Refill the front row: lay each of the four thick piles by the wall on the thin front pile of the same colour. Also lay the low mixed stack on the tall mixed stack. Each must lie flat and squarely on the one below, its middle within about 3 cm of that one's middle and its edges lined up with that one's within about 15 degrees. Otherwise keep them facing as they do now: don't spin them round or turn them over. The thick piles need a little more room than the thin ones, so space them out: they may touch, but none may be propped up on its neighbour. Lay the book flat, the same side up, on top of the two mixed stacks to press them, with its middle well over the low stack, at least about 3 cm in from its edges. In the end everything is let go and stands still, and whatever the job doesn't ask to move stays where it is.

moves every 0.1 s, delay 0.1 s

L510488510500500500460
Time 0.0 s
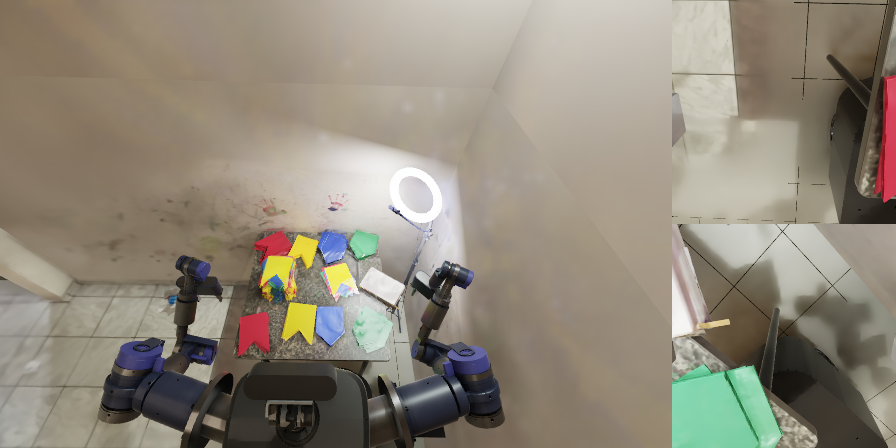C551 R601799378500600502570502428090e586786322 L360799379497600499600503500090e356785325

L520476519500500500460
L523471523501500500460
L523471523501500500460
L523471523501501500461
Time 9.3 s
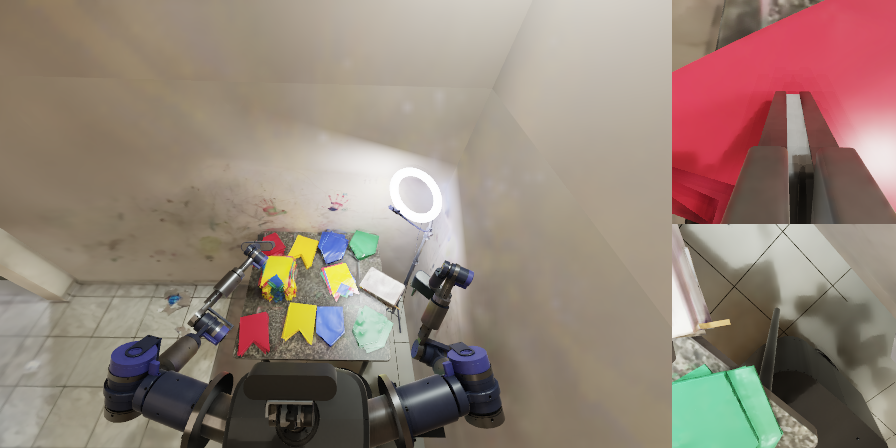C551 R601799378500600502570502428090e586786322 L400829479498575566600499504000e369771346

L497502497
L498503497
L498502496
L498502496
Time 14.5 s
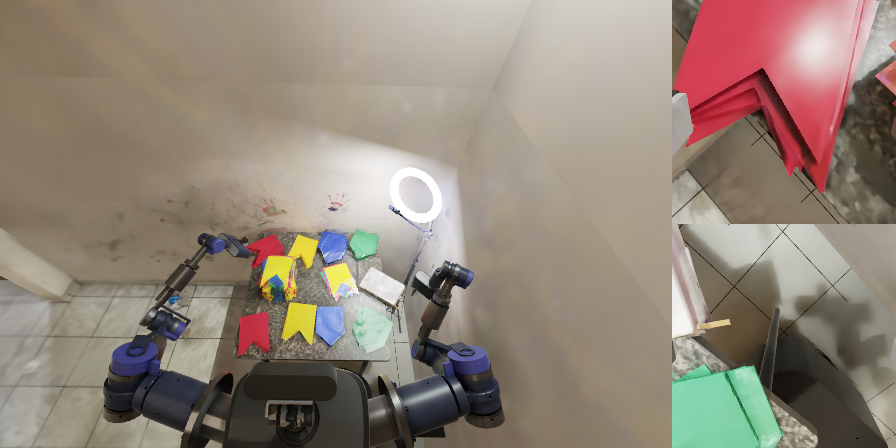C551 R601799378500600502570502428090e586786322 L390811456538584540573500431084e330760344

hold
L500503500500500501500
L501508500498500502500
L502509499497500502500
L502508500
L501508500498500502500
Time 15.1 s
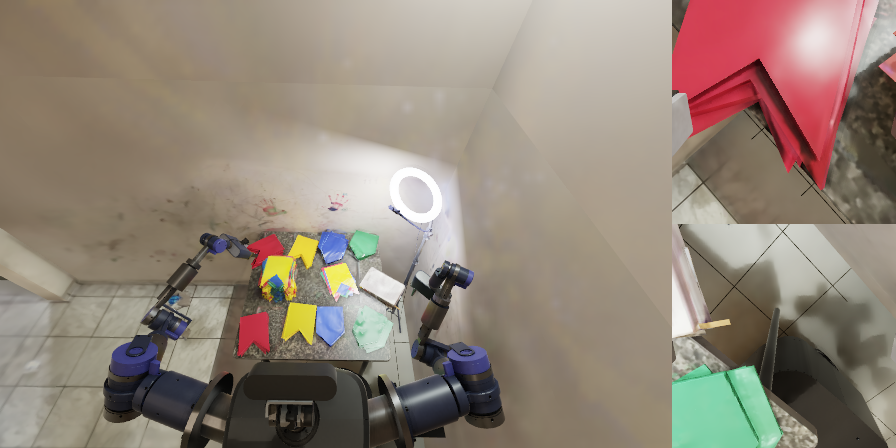C551 R601799378500600502570502428090e586786322 L390814455536585538573500431084e331760345

L501509500497499503500
L502508500
L502508499498500502500
L501509499497500502500
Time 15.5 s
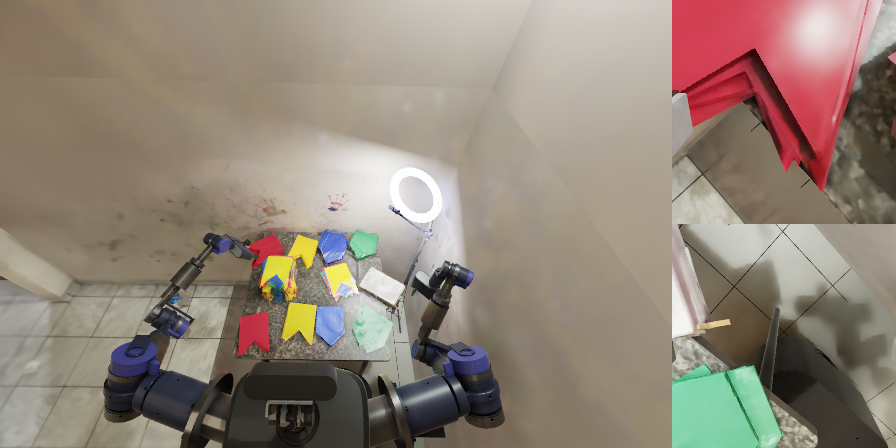C551 R601799378500600502570502428090e586786322 L391818455532588535573500432084e334759347

L502508500498500502500
L501508500498500502500
L501508500498500502500
L502508500498499502500
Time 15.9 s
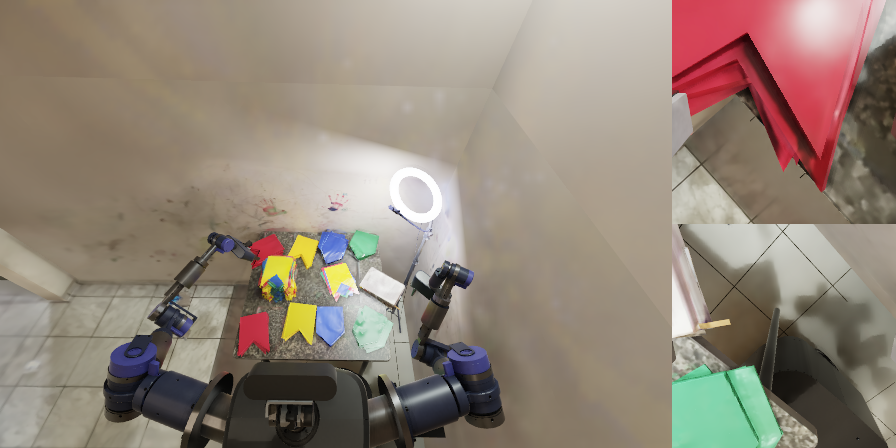C551 R601799378500600502570502428090e586786322 L391821455530590532573500432084e336759349

L502509499497499502500
L502508500
L501508501499500501500
L501509500
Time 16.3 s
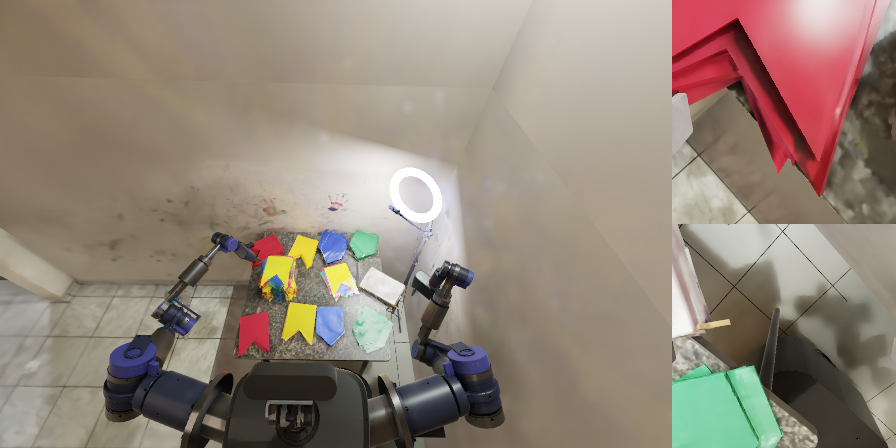C551 R601799378500600502570502428090e586786322 L391825455527592529574500433084e339759350

L501508500499500501500
L500509499
L501508500
L500505500
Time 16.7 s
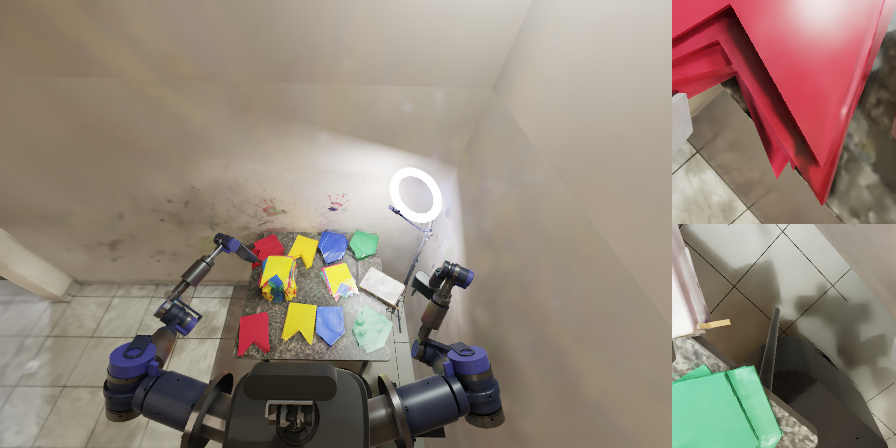C551 R601799378500600502570502428090e586786322 L392828455526592529574500433084e340759351

L500504500
L500506500
L500506500
L500505500
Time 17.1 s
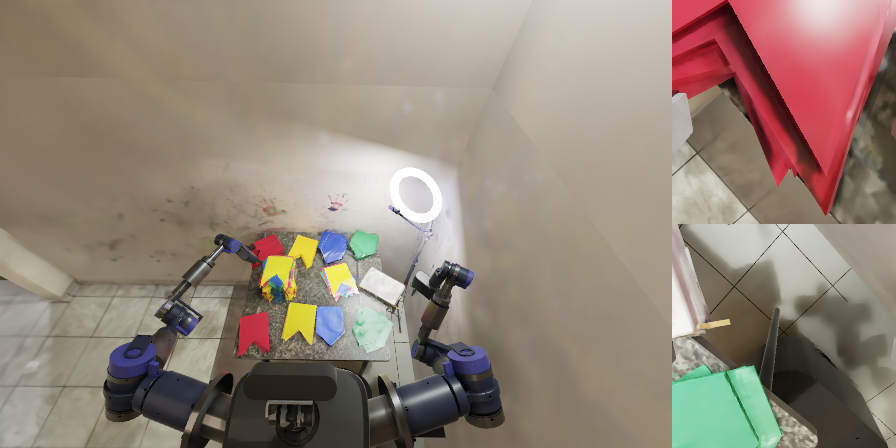C551 R601799378500600502570502428090e586786322 L392830455526592529574500433084e341760351

L500505500
L500505499
L501504500
L500504500
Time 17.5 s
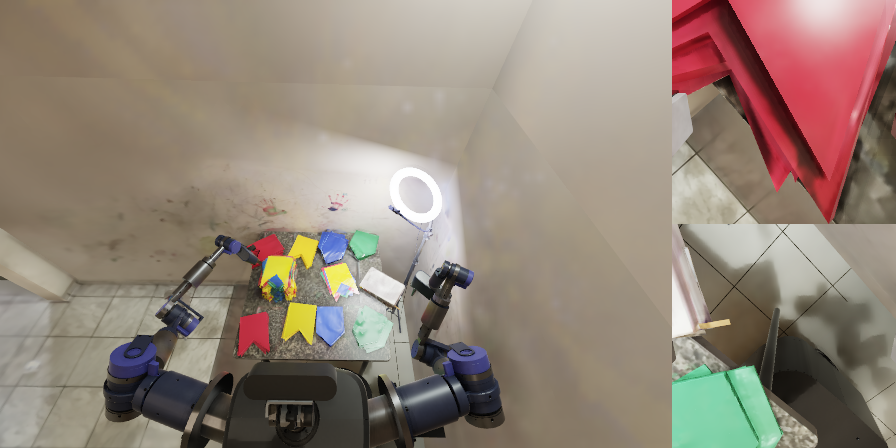C551 R601799378500600502570502428090e586786322 L392832455526592529574500433084e342760351

L500503500
L500503500
L500503500
L500503500
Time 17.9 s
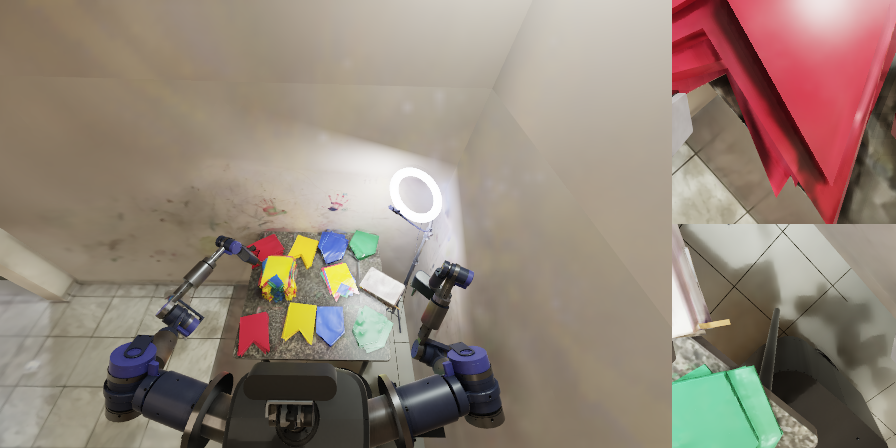C551 R601799378500600502570502428090e586786322 L392833455526592529574500433084e342760350

L500503500
hold
L500502500
L500502500
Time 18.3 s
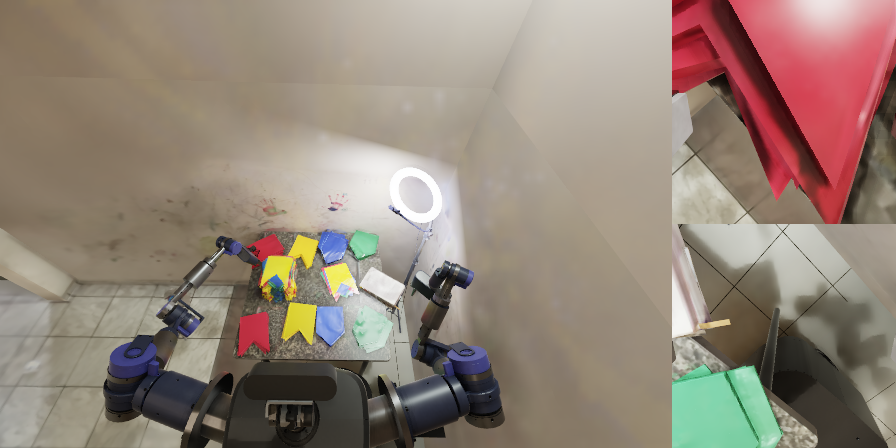C551 R601799378500600502570502428090e586786322 L392834455526592529574500433084e342760350

L500502499
L500503499
L500503500
L500503500
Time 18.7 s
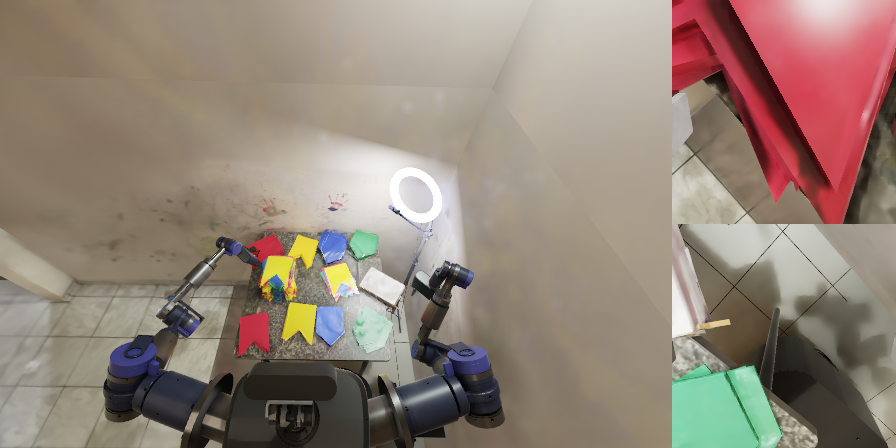C551 R601799378500600502570502428090e586786322 L392835455526592529574500433084e342761350

L500503500
hold
hold
hold
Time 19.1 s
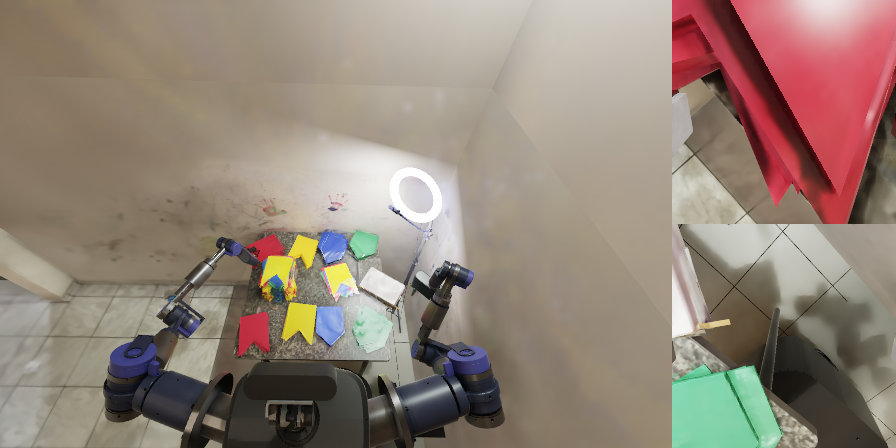C551 R601799378500600502570502428090e586786322 L392836455526592529574500433084e343761350

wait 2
L500500500500500500460
L501500500500500500460
L500500500500500500460
L500500500500500500460
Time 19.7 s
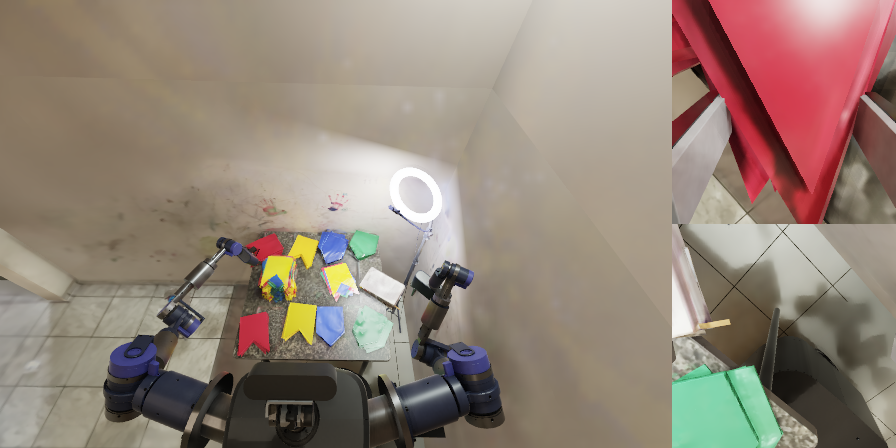C551 R601799378500600502570502428090e586786322 L392836455526592529574500433047e343761350

L500500500500500500460
L500501500500500500462
L500500500500500500462
L500500499500500500462
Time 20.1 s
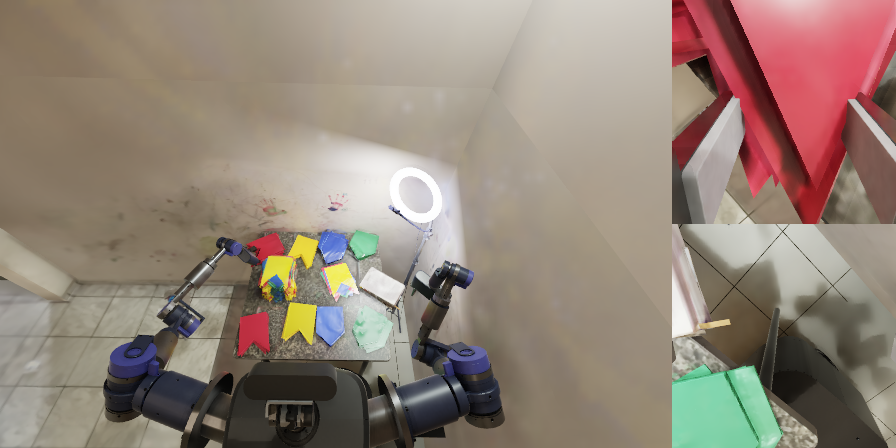C551 R601799378500600502570502428090e586786322 L392836456526592530574500433039e343761350

hold
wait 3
L500487500
L500472500
L500467501
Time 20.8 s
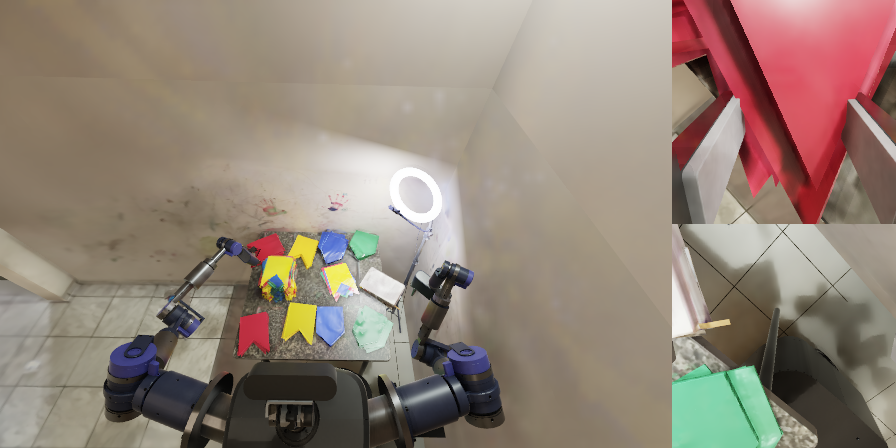C551 R601799378500600502570502428090e586786322 L392834454526593528574500433039e342760350

L499467502
L494468501500496500490
L489469500500494500490
L484471500501492500490
